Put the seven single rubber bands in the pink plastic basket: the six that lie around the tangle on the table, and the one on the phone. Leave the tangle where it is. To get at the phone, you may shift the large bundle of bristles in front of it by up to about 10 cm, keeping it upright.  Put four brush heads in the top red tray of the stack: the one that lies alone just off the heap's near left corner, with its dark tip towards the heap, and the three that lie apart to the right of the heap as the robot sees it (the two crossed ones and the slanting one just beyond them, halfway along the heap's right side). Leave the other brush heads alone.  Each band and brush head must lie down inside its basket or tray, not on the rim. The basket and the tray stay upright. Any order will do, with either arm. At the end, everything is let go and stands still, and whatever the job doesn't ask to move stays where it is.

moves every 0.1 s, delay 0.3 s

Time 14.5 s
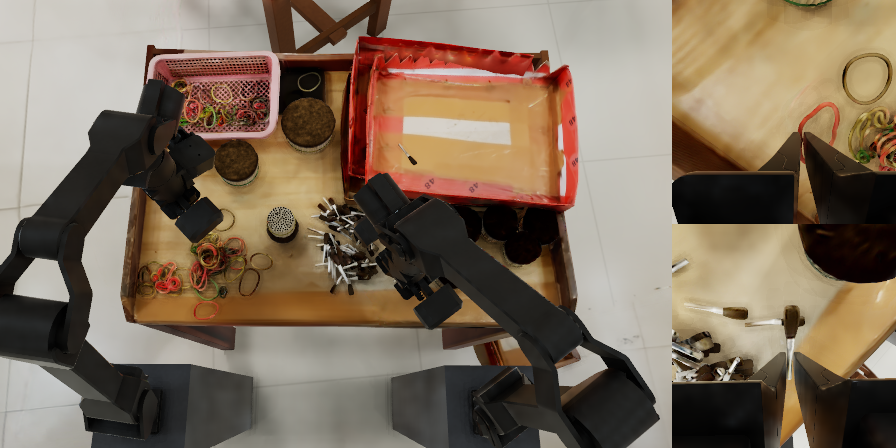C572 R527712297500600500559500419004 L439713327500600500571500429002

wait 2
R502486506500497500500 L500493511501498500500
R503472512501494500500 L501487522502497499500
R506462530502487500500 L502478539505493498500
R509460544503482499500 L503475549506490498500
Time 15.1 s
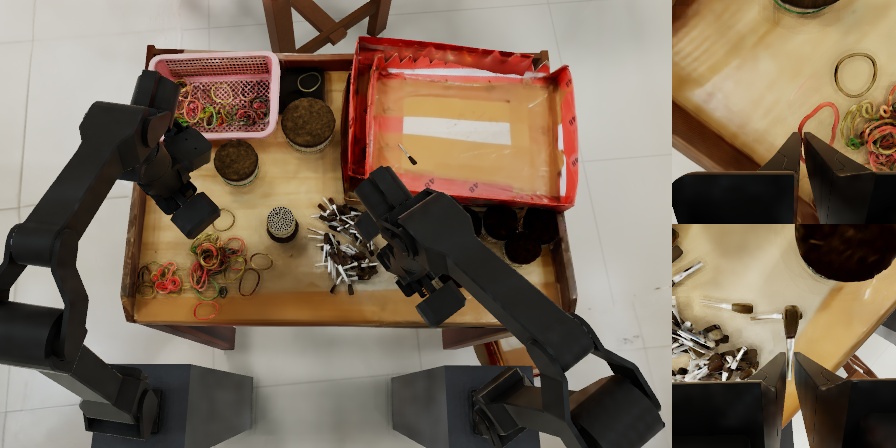C572 R527707298499600500559501419004 L439709327500600500571500430002

R512468557504477499500 L503476556508487497500
R513477562504475499500 L503481558509486497500
R513493565503475499500 L503495559510486497500
R513504566503475499500 L503506560510486497500
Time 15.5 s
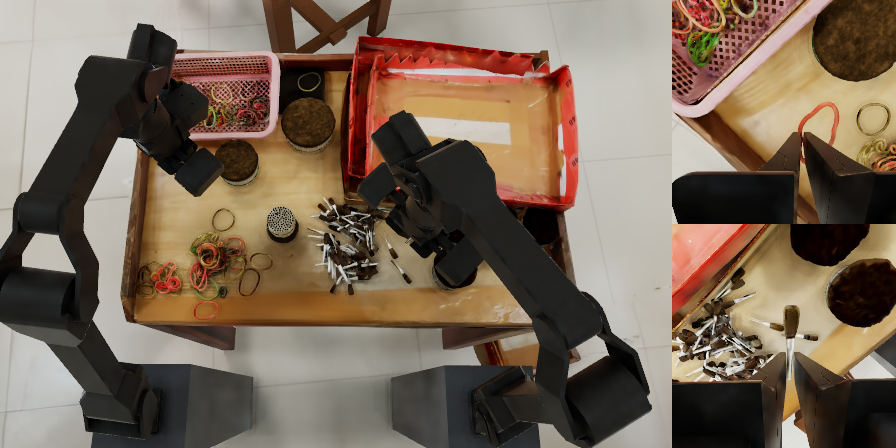C572 R530693311500600503573502432004 L440701344502600507578503438002

R510522555503478499500 L503524545507488497500
R508533545503482499500 L502534532506490497500
R504534527502488499500 L501534517504494498500
R502528514501493500500 L500528509502496499500
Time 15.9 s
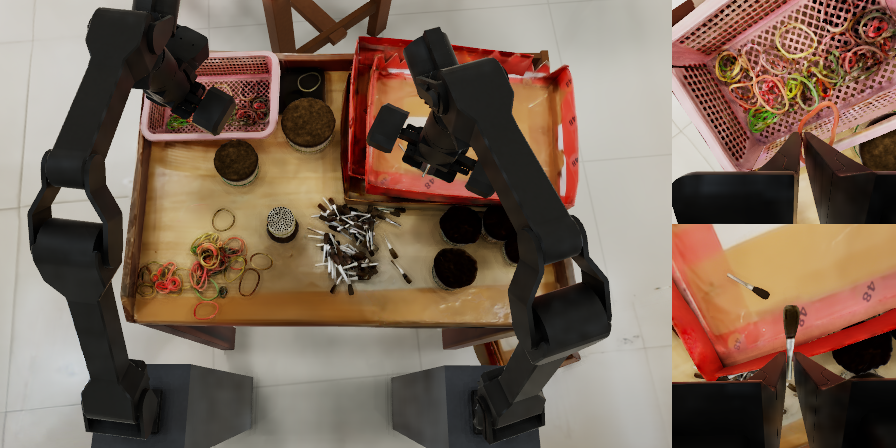C572 R536692336499600506592504461004 L442701366503598520589506454002

R501515505500497500500 L500514502
R500505502 L499505500
L499500500
hold
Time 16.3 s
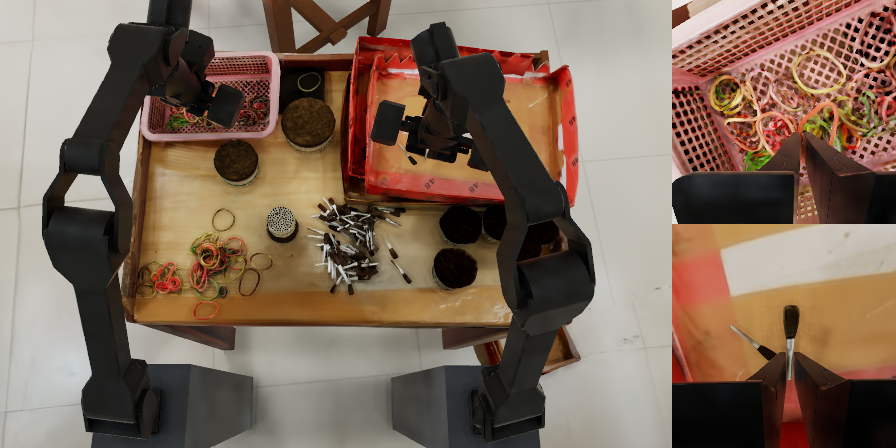C572 R537704346498600508597504475004 L442713373504597524592506462002

hold
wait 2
R500499500500500500514 L500498500501500500516
R500497500500500500514 L500496500501500500516
R499486495501497500508 L501485495499500500509
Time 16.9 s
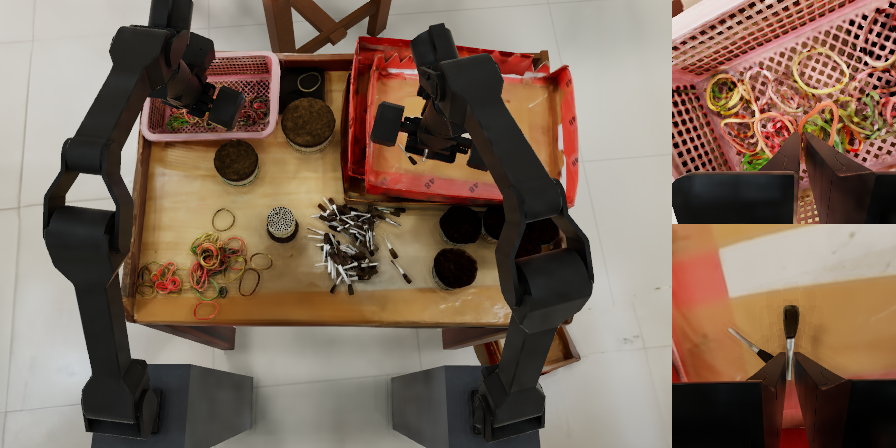C572 R538705346498600508597504476004 L442714373504597524593506463002

R498476490502494500500 L502474491497499500500
R494468476505488500500 L505466475495498500500
R490466464507483499500 L508465460493498500500
R487477451509478499500 L511478447492498501500
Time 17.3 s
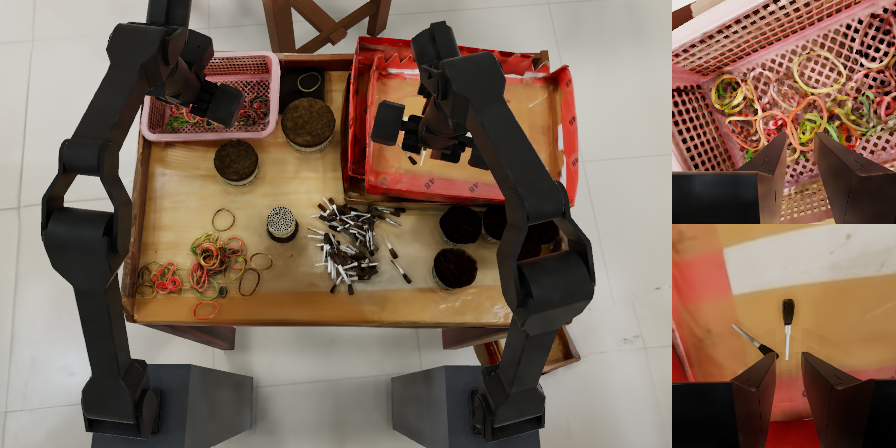C572 R537702345498600509597504478016 L442710372504597524593506463018

R485489445510476499500 L512491440491497501500
R485509445510475499500 L512507437490497501500
R485521448509475499500 L512513439490497500500
R489534461507480499500 L511521446491497500500
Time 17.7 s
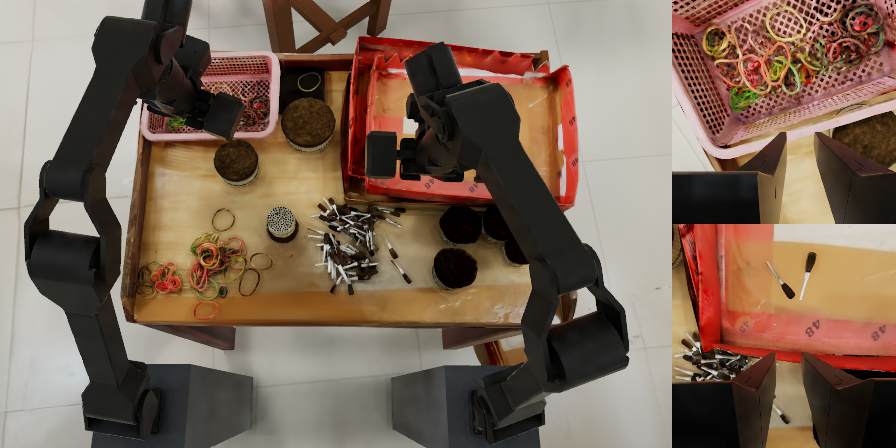C572 R532690330494598518600505503016 L445698355502599515594503465018

R492539473507484500500 L510523454494498500500
R496534486505490500500 L507522468496499500500
R498527492503493500500 L504519479
R500514498501497500500 L502510491
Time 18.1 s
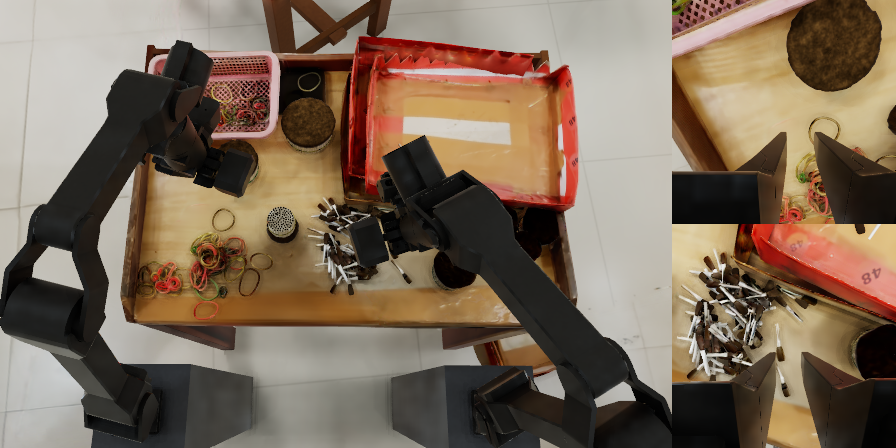C572 R527699311488595527594502535016 L449703332500600503595501469018

R500505499 L501504496
hold
hold
hold
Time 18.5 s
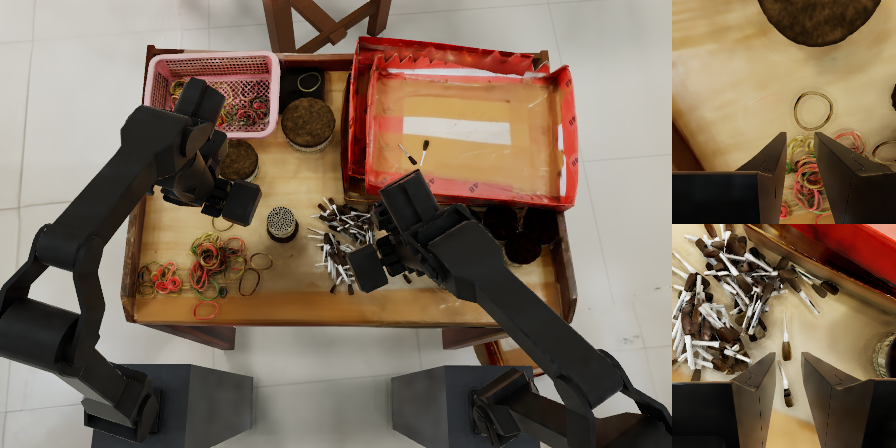C572 R526708309485594530590501543016 L450709325500600500595500469018

hold
R497512505 L500513500499499500500
R494525510500498500500 L499526500
R494529512 L499529499500498500500
R494525511 L499525499
R496517507 L500516500
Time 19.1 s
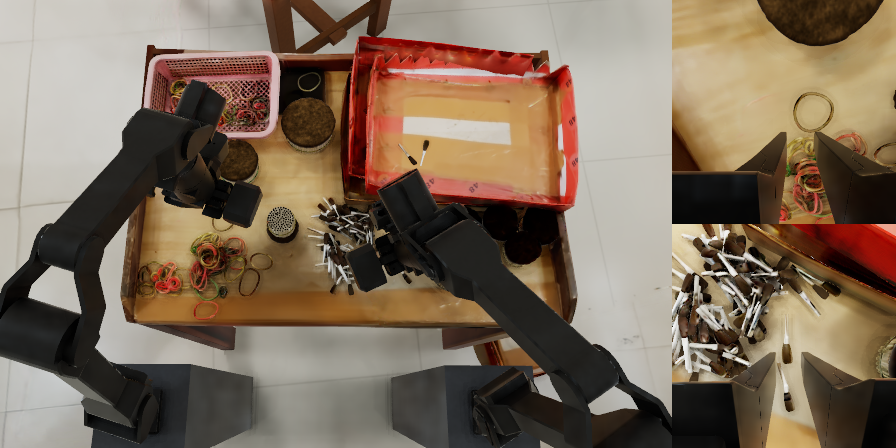C572 R525711310485594530590501543016 L450712325500600500595500470018

R498511503 L500511500
R500506501 L500506501
R500505500 L500505500
R500504500 L501503500
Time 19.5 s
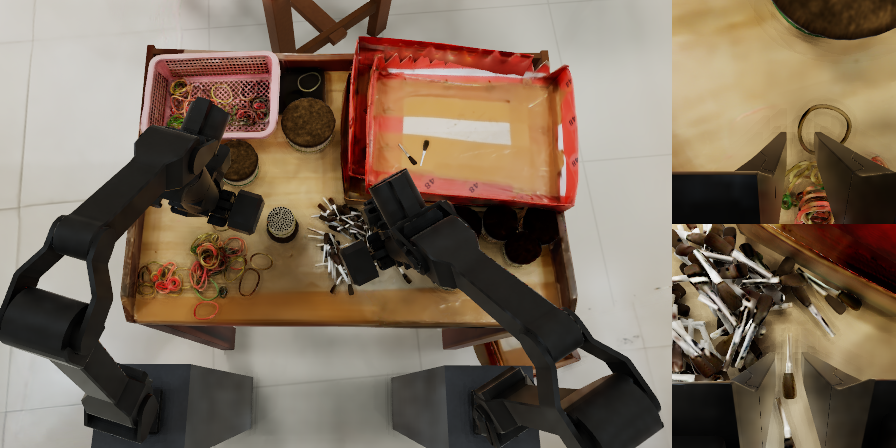C572 R523719313485594530590500544016 L450720324500600500596500472018

R500504500 L500503500
R501504499 L500503500
R501503499 L499504500
R501503499500500500490 L499503500499500500487
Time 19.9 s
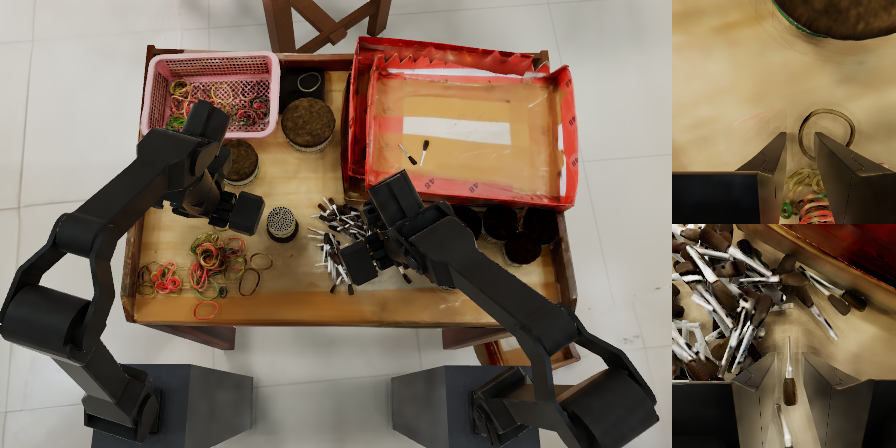C572 R523721314485594530590500544016 L450722324500600500596500472018

R501503499500500500490 L500503499499500500487
R500503499 L500503500
R501502499 L499502499500500501505
R501498499 L499498499
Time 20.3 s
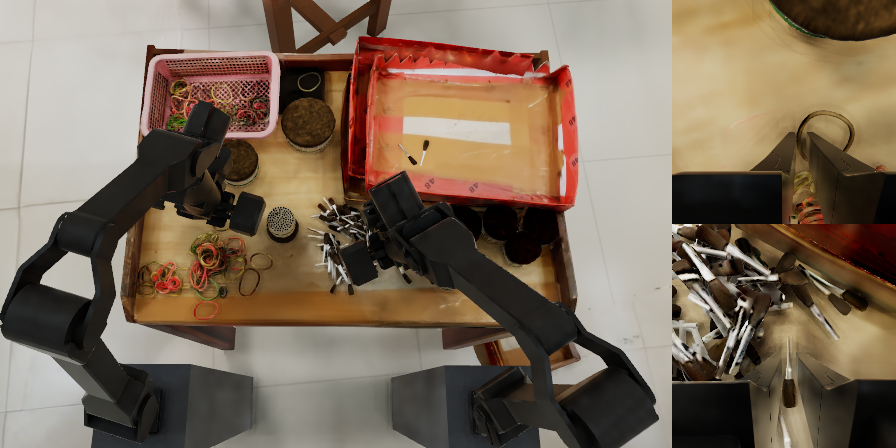C572 R523721314485594530590501544007 L450723324501600500596499472004

R501495499 L500494499
R502485494 L500484500
R504475491 L500474500
R506468489 L500468500
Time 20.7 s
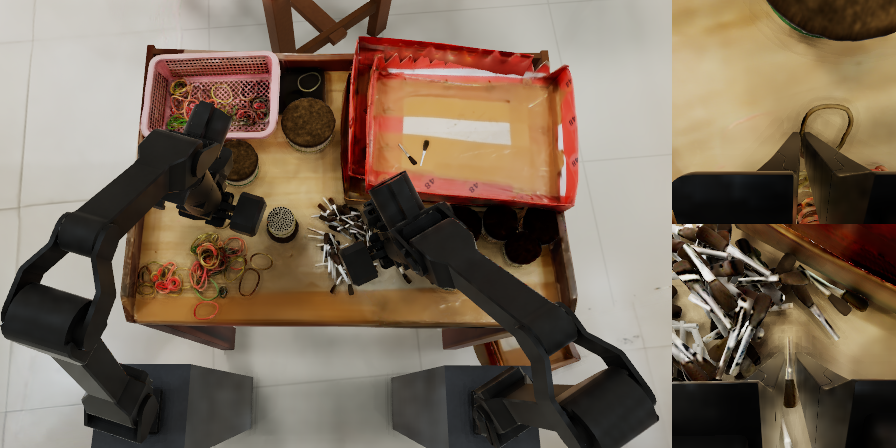C572 R523721314485594530590501544005 L450723324500600500596500471002

R507467488 L500466500
R504480493 L500479500
R501494498 L500492500
hold
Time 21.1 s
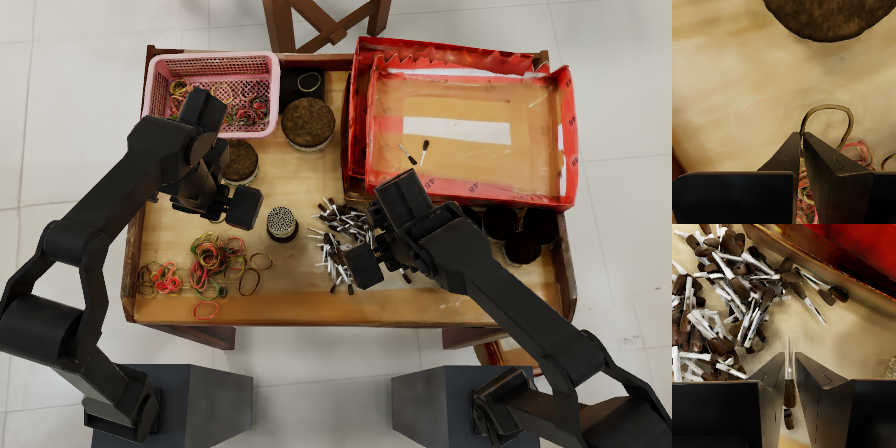C572 R525711310485594530590501544005 L450713324500600500596500471002

hold
hold
R502486502499501499500 L499494512501500500500
R504472504497501499500 L498487523502500499500
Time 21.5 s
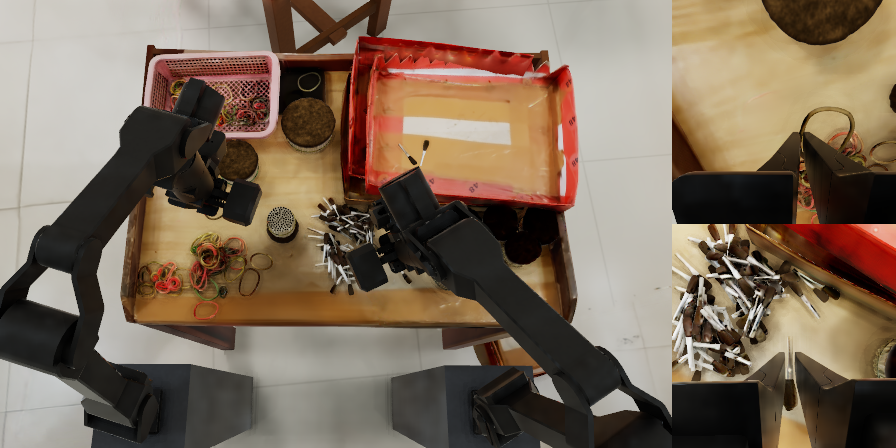C572 R525708309485594530590501544005 L450709324500600500596500471002

R509458518496503498500 L496479541505499499500
R516455529494505497500 L495475551507499499500
R522468544493506496500 L495477558508498499500
R526484552492506496500 L495481561509498498500
R526503556492506496500 L495494562509497498500
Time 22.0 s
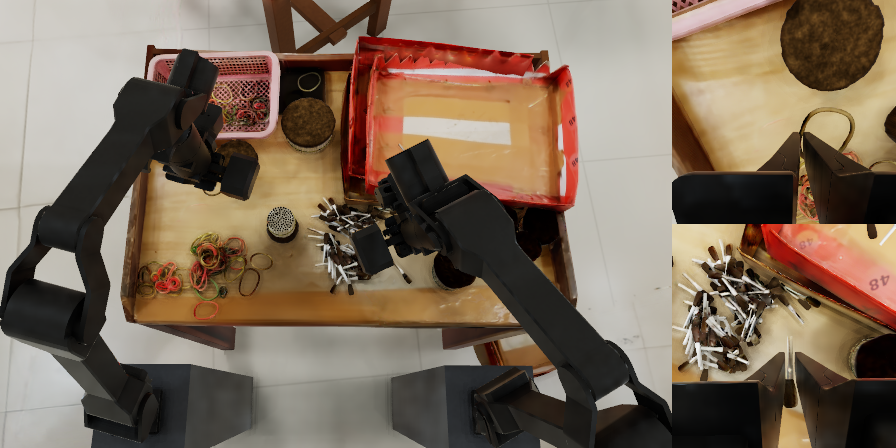C572 R528696314488596526591501541005 L450703336501600504596500473002

R526514555492506496500 L494504562510498498500
R522526546493506497500 L496523548508498499500
R519530539495505497500 L497536535506498499500
R511528525496503498500 L499536519503499499500
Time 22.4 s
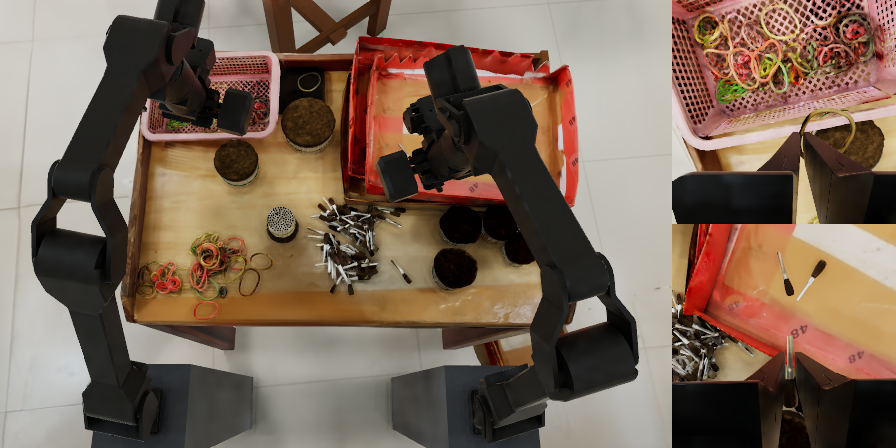C572 R538692335494599516594500533005 L448699360503599517597501476002

R506523516 L499529509502500499500
R502512506 L500513503
R501504502 L500504501
hold
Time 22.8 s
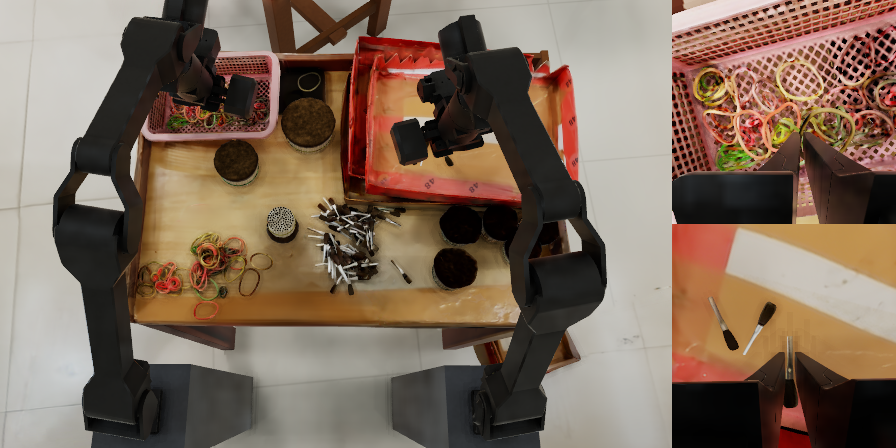C572 R545703348498600508596500527005 L447711372504597524598501478002

hold
hold
R501498500500500500514 L501498501501500500516
R500497500500500500514 L501497500500500500516
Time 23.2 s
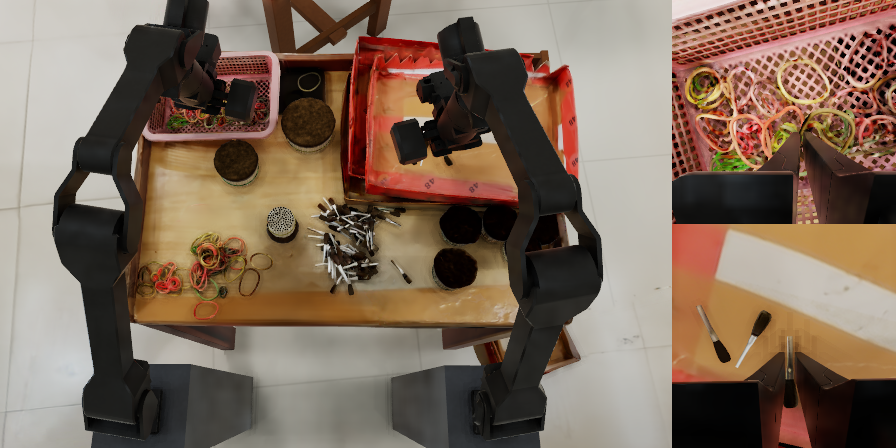C572 R545705349498600508596499527005 L447714373504597524598501478002

R499489497500499500508 L500483494499500501507
R498481493499498499500 L500468489499501501500
R494474483499496499500 L499461470497503501500
R491471473499494499500 L500461453496504501500
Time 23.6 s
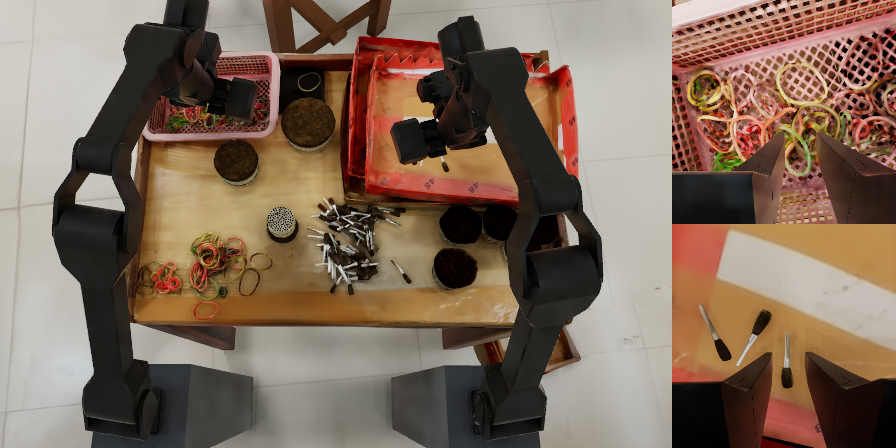C572 R545704349498600508596499527019 L447712373505597524598501478019

R487475464498492500500 L500475438494505501500
R485481457497490499500 L501489432494506502500
R483491454498489499500 L500501430494506502500
R482497453498489499500 L501508429493506502500
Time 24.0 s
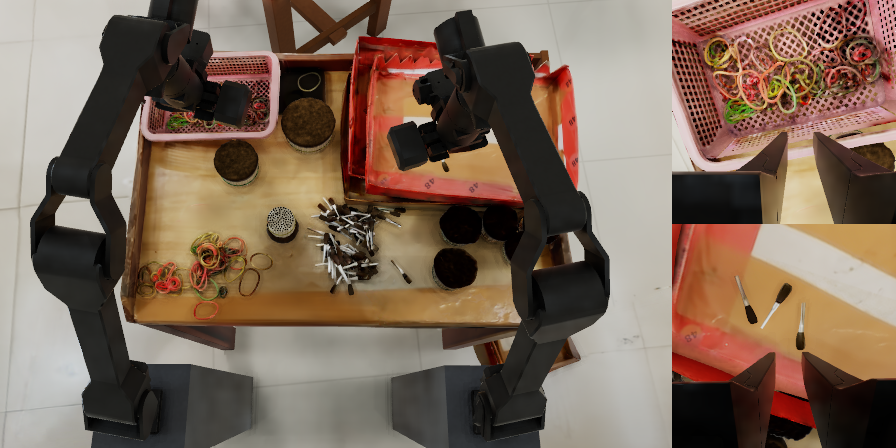C572 R542694341498600507594499533017 L447697359504598520597501474017

R482507453497489499500 L501513430493506502500
R483512454497489499500 L500516430493506502500
R485522458498490499500 L500519431494506502500
R486528463498491499500 L500520432494505502500
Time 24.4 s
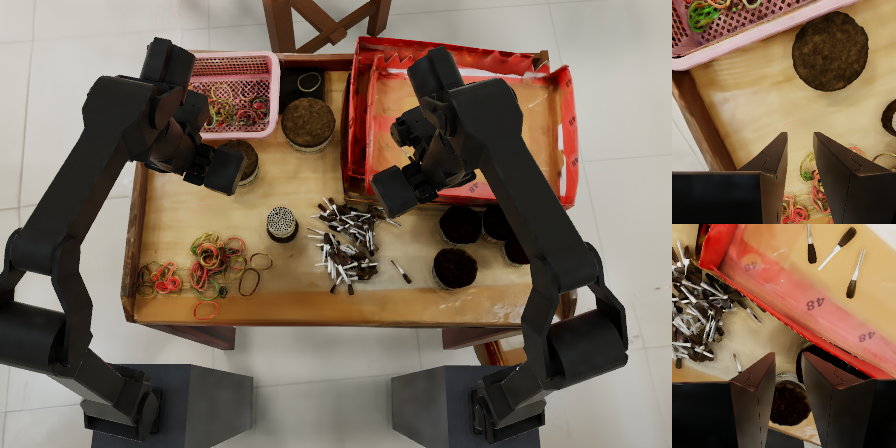C572 R535690323499600503588500547017 L447696331503599511594501466017

R490532474499493499500 L500521436495504502500
R493531483499495500500 L500520440496504501500
R496525491499497500500 L500516454497503501500
R497519494499498500500 L500512467
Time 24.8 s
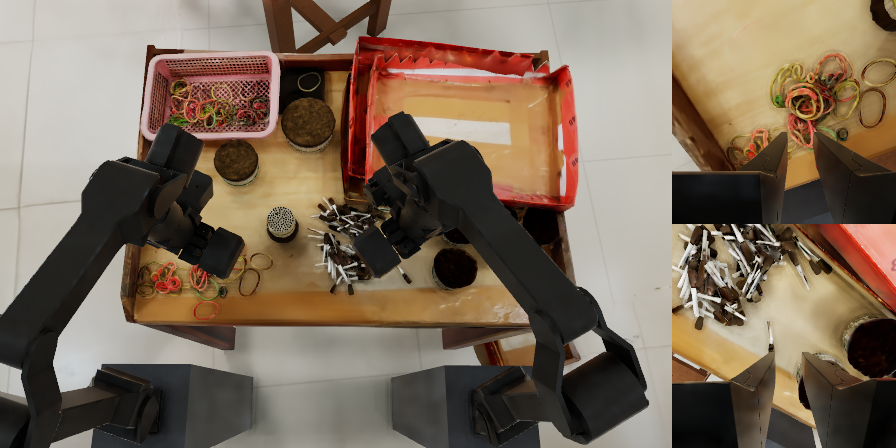C572 R529699307500600500581500559017 L447703304501600503591500458017

R499510498 L500506485
R500504499 L499503494
hold
hold
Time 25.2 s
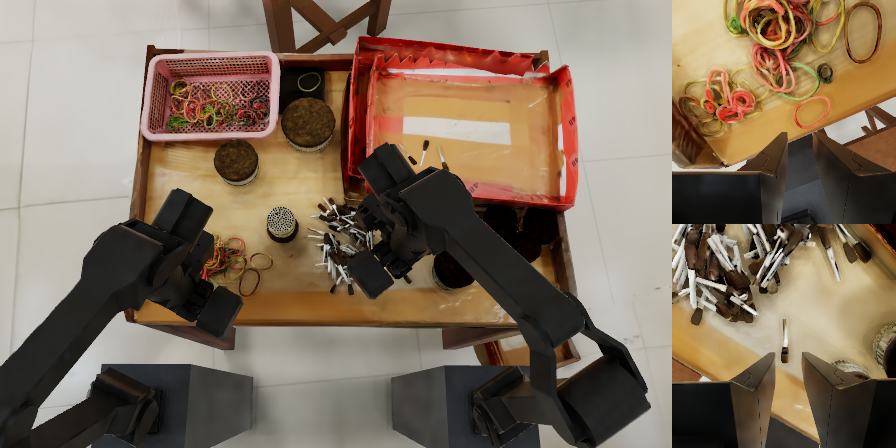C572 R527707303500600500578500562017 L446708287500600500590500455017

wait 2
R500513500 L499513500499502500500
R499526500 L499525501499504500500
R499529500 L499528500500504501500
R499525501 L499525500500503501500
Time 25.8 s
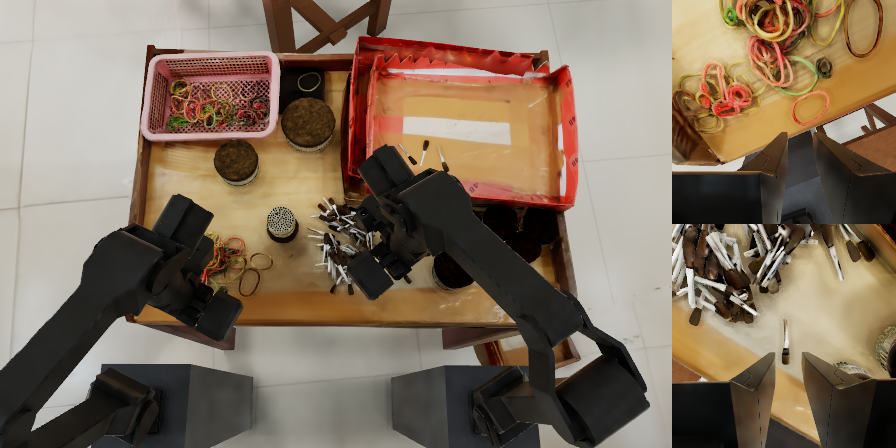C572 R527709303500600499578500562017 L446709286500600500590500455017

R499516501 L500517501
R499510500 L500510501
R499506500 L500505501
R500505500 L499504500
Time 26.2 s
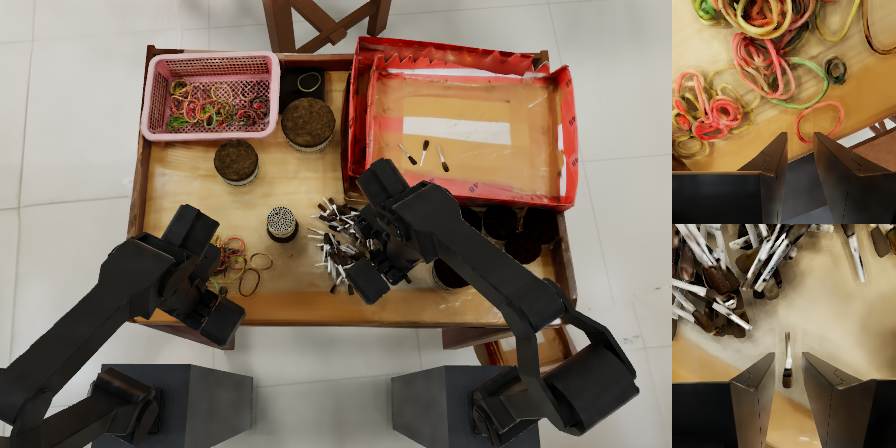C572 R527719303500600499578500562017 L446719286500600499587500451017

R500503501 L500503500
R500503500 L500504500
R500503500 L500503500
R500503500 L500502500
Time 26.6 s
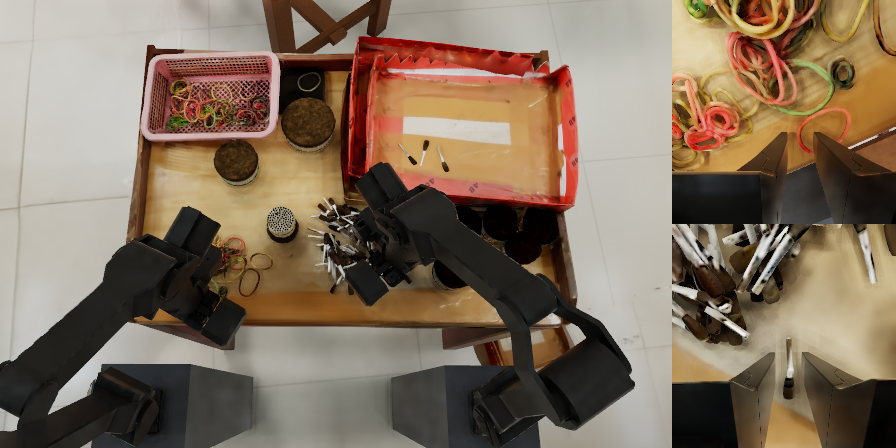C572 R527721303500600499578500563017 L446722286499600499587500451017

R500502501500501500489 L500501500500500500488
R500502500500501500489 L500501500500500500488
hold
R499498500
